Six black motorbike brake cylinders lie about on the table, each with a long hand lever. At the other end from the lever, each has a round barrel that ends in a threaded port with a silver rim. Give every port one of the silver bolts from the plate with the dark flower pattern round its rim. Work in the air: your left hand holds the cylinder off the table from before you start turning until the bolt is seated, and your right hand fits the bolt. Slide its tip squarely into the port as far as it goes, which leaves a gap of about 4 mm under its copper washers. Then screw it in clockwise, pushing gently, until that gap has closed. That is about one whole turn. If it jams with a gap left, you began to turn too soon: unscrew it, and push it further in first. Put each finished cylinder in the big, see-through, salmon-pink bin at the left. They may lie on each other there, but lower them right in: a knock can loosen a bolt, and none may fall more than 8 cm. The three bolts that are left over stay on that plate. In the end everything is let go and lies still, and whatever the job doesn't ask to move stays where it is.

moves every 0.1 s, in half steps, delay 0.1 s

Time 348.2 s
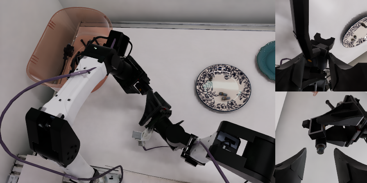C565 R483677326444499583465409476051 L475679333527594519578467553043

R500498500500502502460
R500498500500502502460
R500500500500502500485
R500500502500502500486
R500500502500502500486
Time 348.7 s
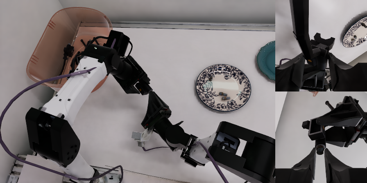C565 R483677325444499583466409476014 L475679333527594519578467552043

hold
R499498506
R498494513
R498494513474500537490
R498494511449498576490
R500494510426496609490
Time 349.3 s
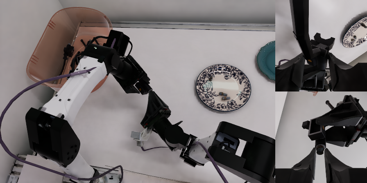C565 R483677326445498584476405482014 L475679334527594520579467552043

R501494506411494628490 L501502496
R503494506405494635490 L503500493
R503496506402494642490 L503500493
R501498504402494644490 L505500493
R503500504400492644490 L503500495
